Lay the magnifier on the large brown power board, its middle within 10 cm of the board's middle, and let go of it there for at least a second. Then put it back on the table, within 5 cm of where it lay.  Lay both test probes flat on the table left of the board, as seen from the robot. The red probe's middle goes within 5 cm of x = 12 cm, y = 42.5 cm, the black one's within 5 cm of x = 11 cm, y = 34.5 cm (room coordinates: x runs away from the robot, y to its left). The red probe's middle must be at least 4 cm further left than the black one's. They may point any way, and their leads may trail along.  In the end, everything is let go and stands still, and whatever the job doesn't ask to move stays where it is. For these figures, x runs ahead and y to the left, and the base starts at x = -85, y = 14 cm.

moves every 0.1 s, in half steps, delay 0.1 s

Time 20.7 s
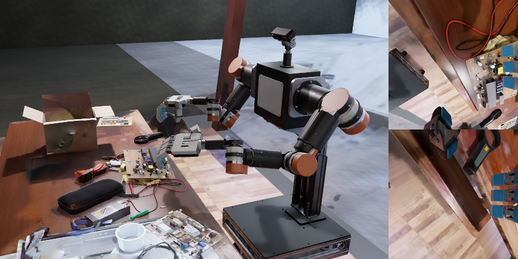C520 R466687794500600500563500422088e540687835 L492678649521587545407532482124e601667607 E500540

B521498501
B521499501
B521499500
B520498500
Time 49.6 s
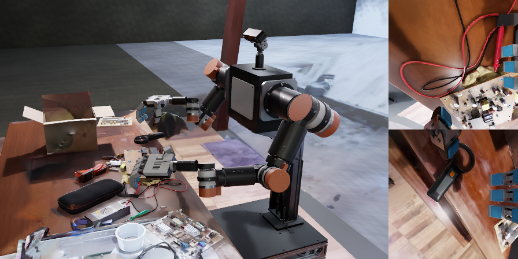C520 R437684782500600500564500423082e502687823 L465695635523586545407533484125e574678596 E500540

L510500495
L509502495
L508500497
L508500497
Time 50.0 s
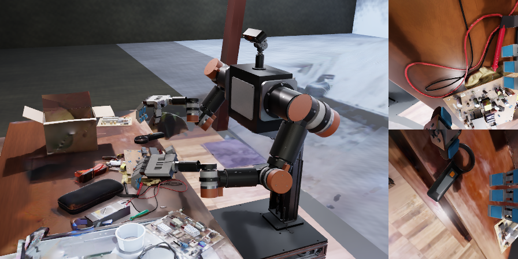C520 R437684782500600500564500423082e502687823 L467695634523586545407533484125e576679594 E500540

L506500496
L505500498
L505500498
L505500498
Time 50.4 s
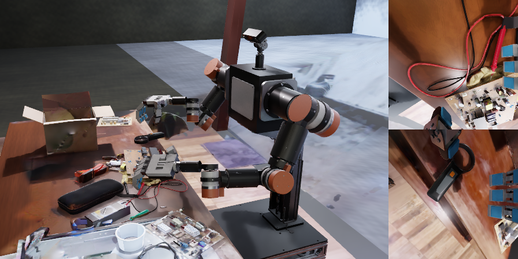C520 R437684782500600500564500423082e502687823 L468695633523586545407533484125e577679593 E500540

L503500497
L503500497
L504500500
L504500500
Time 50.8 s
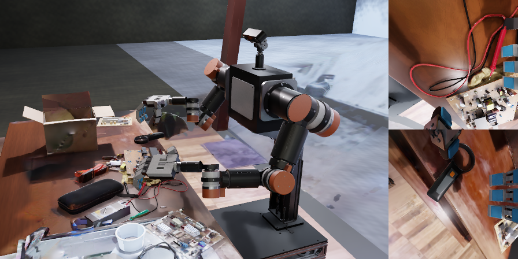C520 R437684782500600500564500423082e502687823 L469695633523586545407533484125e578679593 E500540

L505500498
L505500498
L505500498
L503500497
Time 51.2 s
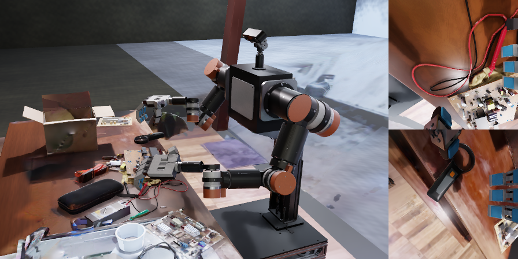C520 R437684782500600500564500423082e502687823 L470695633523586545407533484125e579680592 E500540

L503500497
L503500497
L503500499
hold
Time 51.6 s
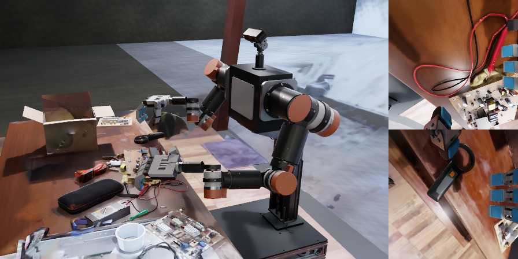C520 R437684782500600500564500423082e502687823 L470695632523586545407533484125e579680591 E500540

hold
hold
L499500513
L499500525
L500500517
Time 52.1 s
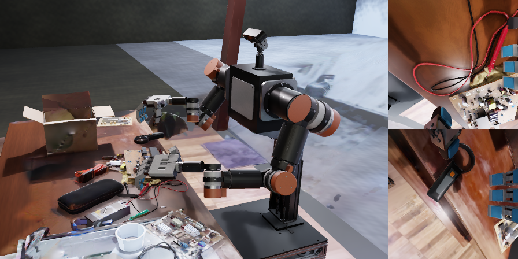C520 R437684782500600500564500423082e502687823 L470695634523586545407533484125e579680592 E500540

L502500516
L505500521
L504500517
L508500514
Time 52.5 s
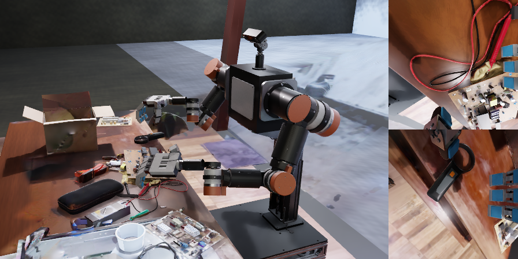C520 R437684782500600500564500423082e502687823 L471696638523586545407533484125e580681593 E500540

L509500514
L510500513
L505500509
L508500501
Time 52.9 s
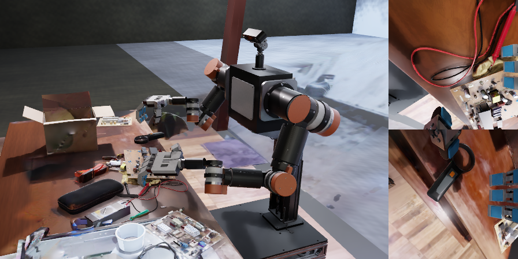C520 R437684782500600500564500423082e502687823 L472695640523586545407533484125e581682594 E500540

L512500496e510510508
L511500494e511512511
L508498497
L508500497
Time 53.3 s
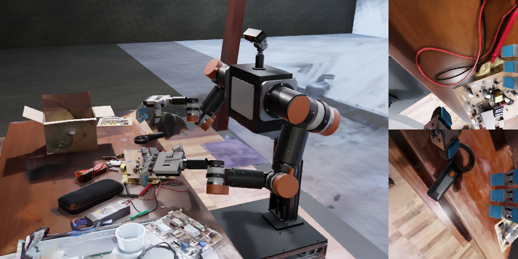C520 R437684782500600500564500423082e502687823 L474695640523586545407533485125e583684594 E500540

L506500496
L506500496
L506500496
L506500496e506508513
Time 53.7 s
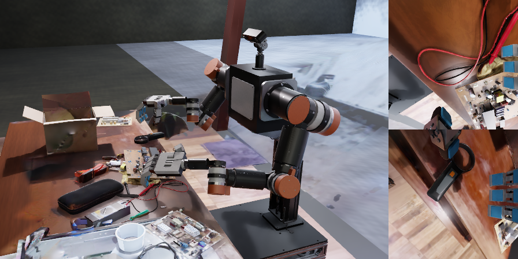C520 R437684782500600500564500423082e502687823 L476695639523586545407533484125e584684594 E500540

L506500496e504510517
L504498500
L504500500
L503500497
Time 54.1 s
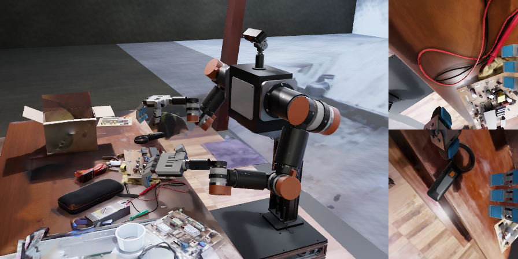C520 R437684782500600500564500423082e502687823 L477695639523586545407533484125e585685595 E500540

L503500497
L505500498
L505500498e502508516
L503500497e501508520
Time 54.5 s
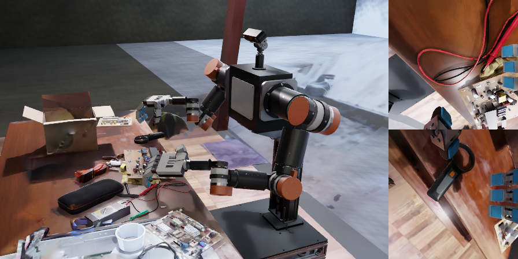C520 R437684782500600500564500423082e502687823 L478696638523586545407533485125e585686595 E500540

L503498499
L503498499
L503500497
L505500498
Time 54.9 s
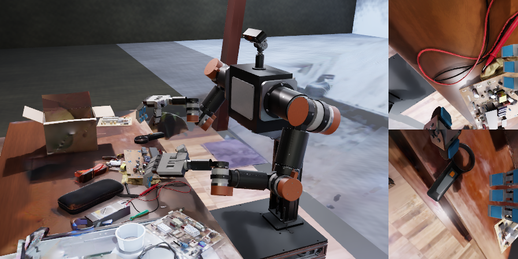C520 R437684782500600500564500423082e502687823 L479696638523586545407533485125e586687598 E500540

L503500499
L501500498e500504515
Le499504514
hold
